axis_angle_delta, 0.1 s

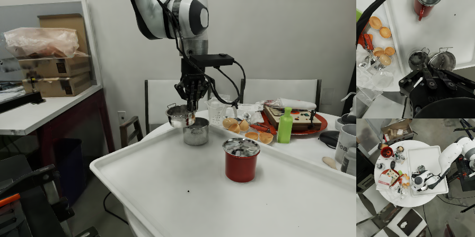R 660 158 130, -11 -3 -99, -98 18 10, 10. Camera 158 -363 403, 59 70 -39, 75 -66 -6

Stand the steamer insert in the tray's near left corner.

position: -5.5 0.3 0.0; rotation: 0.87 0.41 -0.27 1.8; gripper: 0.0
